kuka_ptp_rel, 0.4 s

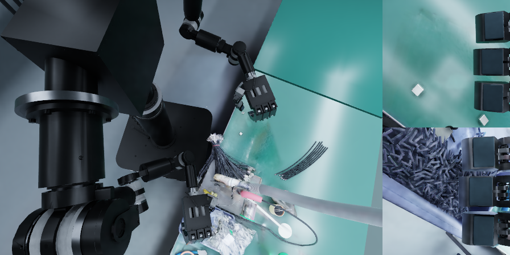R joints 99 -91 -102 -38 88 -107 -68, 321 -452 17, -12 -18 -98, 31 93 -21, 13, tips -114 -72 124, -90 -88 119, -67 -106 120, -45 -125 113. L joints -82 -77 -96 92 -87 -46 -84, 453 88 103, 0 12 -99, 92 -38 -5, 31, tips -112 68 129, -101 102 127, -78 123 128, -54 140 120. Torso joints 42. Base. Camera 253 -315 920, -6 31 -95, 98 19 0

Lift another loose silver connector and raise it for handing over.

R: PTP_REL {A1 -0.48, A2 0.02, A3 -0.06, A4 -0.94, A5 -0.15, A6 0.05, A7 -0.49}
R: GRIP(12.9)
L: GRIP(30.4)
